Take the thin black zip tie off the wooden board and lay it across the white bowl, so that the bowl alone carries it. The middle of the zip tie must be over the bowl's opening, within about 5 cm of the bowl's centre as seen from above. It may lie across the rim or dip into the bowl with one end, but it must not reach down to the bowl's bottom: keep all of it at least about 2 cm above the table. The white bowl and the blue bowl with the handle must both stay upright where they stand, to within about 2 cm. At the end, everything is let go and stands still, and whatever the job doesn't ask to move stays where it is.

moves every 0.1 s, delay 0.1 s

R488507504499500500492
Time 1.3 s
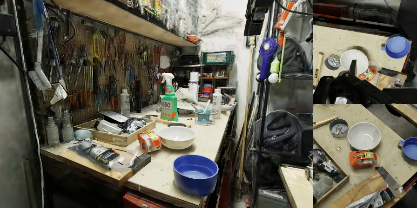C511 R555483351496598519465516408088e671434305

R475514508498500500492
R466519512498500499494
R460524514497500499492
R457525515496501499492
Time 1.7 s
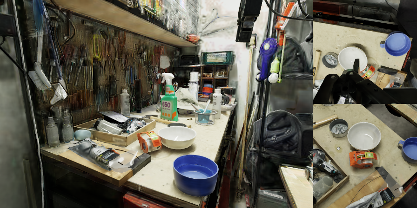C511 R549488353496598518466515407078e666430307

R455523517496501499495
R465514514497501499500
R464513515497502499492
R461513515497502500492
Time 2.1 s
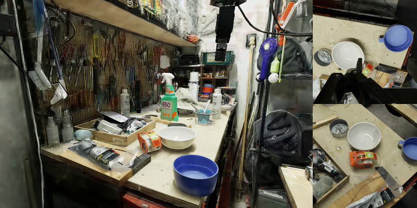C511 R538495356497599515467513406070e655424311

R457515517497502500494
R465512514497502500500
R463514515497502499492
R461515516497501500492
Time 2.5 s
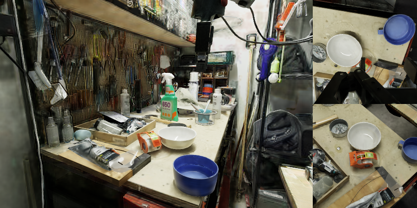C511 R529501359498599513467511406061e645420316

R456518517497501500494
R464514515497501500500
R463516515497501499492
R461517516497501499492
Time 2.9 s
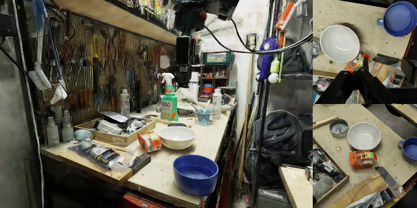C511 R519507362498599510468509406055e633418321

R457519518497501500493
R464515516
R463517516498501500492
R461518517498501499492
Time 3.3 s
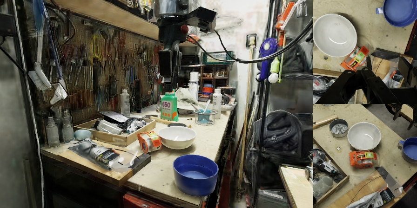C511 R510513365499600508468507406045e622417326

R457521518498501499494
R464517516
R463519517498501500491
R462521518498501500492
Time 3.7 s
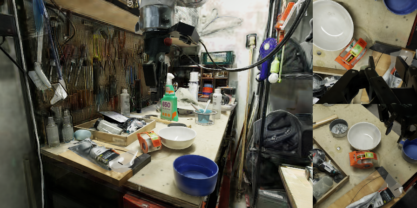C511 R500520368499600505468504405038e611419332

R458523519498501500493
R465518517
R464521517499500500492
R463523518499500500492
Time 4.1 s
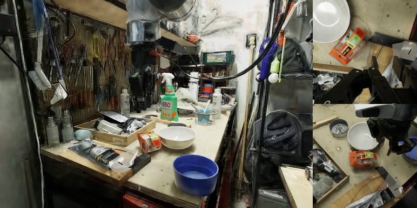C511 R492527371500600502467502406028e601422337

R460526519499500500495
R467520517
R467524518
R466526519500500499500
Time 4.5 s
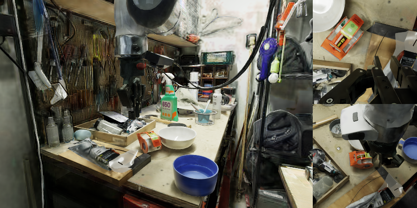C511 R482536373500600500467500405023e590428342

R465528519
R469524517
R474524515
R479522513
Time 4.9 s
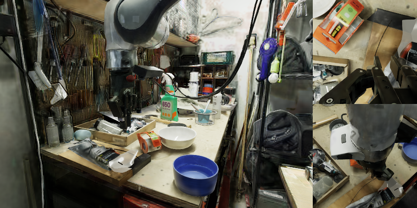C511 R476543376501600499468499405023e583432345

R483519512
R485515510
R487512510
R489509509
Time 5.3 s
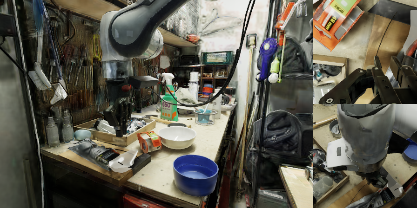C511 R473549377501600499468499405023e579436347

R490507509
R491507508
R491507508
R491507508
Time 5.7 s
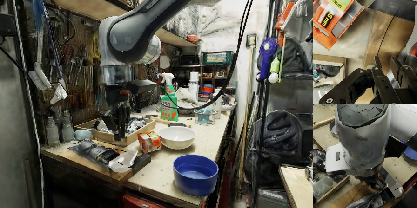C511 R472552377501600499468499405023e577438348

R492504508
R493502508
R493499507
R494498507
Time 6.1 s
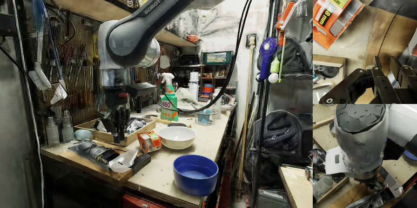C511 R471554377501600498468499405023e576439349

R494498507
R495498507
R496499505
R497500503
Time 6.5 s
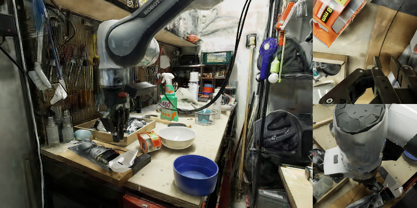C511 R470553379500600500467500405023e576439349

hold
hold
hold
hold
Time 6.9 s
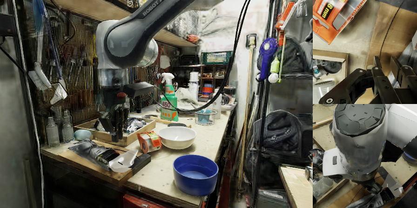C511 R469553379500600501467501406023e575440349

hold
R501502500
R500505500
R499508501
R498510501499501500500
R497510502
R496509502
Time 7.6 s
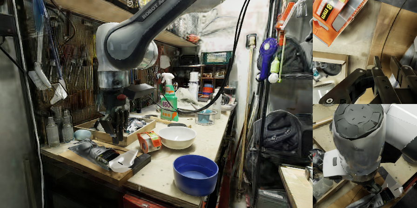C511 R470556380501600500467501406023e574441349

R496509501
R497509500
R497510500
R498509500
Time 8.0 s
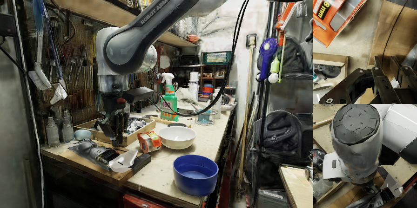C511 R469558380501600500467501406023e573442350

R498509500
R498508500
R498508500
R499508500
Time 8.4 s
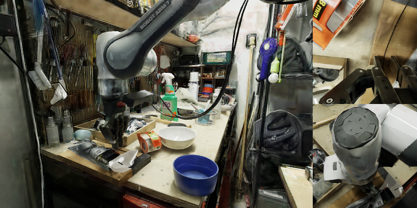C511 R469561380501600500466500406023e572443350

R499509500
R499509500
R500500500
hold
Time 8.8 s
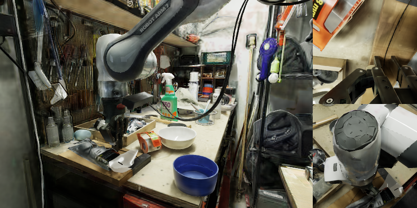C511 R469562380501600500466500406023e572444351

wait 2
R500500500500500500478
R500500500500500500478
R500500500500500500481
R500500499500500500492
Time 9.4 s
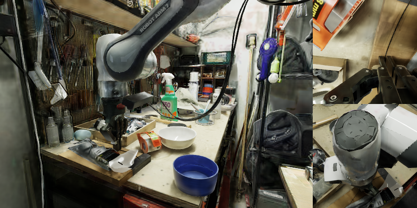C511 R469562380501600500466500406001e572444351

hold
hold
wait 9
R503498506500507500500
R506495511500515501500
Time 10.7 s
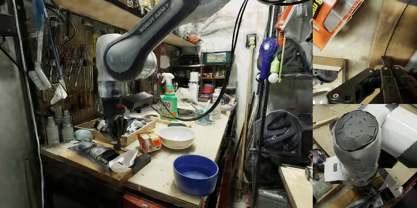C511 R469562380501600500465500406001e572443351

R507477511500514501500
R508459508500510501500
R517441505499507500500
R528430504498506499500
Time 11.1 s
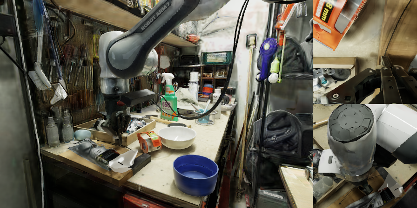C511 R469556385500600502454502411001e575441350

R541440506497506499500
R551455507497506499500
R558471507497505499500
R547485502497503499500
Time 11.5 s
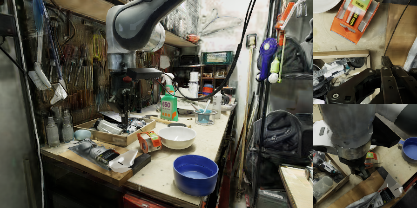C511 R478540390500600503449502414001e583433347

R548492501496502499500
R548496501496502500500
R553497505497502500500
R543496503
